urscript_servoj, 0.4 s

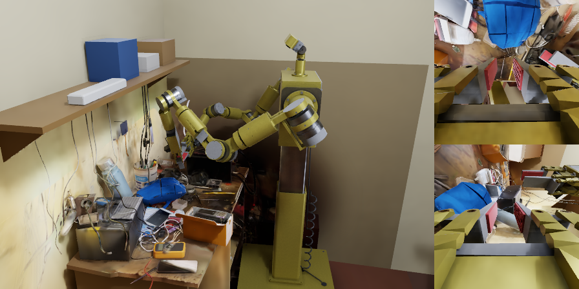R joints -59 87 -141 89 54 -45 61, 545 60 227, 24 88 -41, 10 39 91, 30. L joints -145 -93 120 -74 -51 112 -61, 518 180 242, -11 -39 -91, 27 -90 35, 27. Camera 126 1768 928, 13 -93 -34, -99 -14 0
servoj([-1.0305, 1.5124, -2.4572, 1.5605, 0.9439, -0.7855, 1.0576]) # right
rq_move(163) # right
servoj([-2.5296, -1.6178, 2.0909, -1.2919, -0.8973, 1.9526, -1.0703]) # left
rq_move(172) # left

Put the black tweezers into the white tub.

servoj([-1.0313, 1.4980, -2.4499, 1.5704, 0.9589, -0.7924, 1.0526]) # right
servoj([-2.5361, -1.5965, 2.1256, -1.2952, -0.9303, 1.9323, -0.7972]) # left
rq_move(164) # left
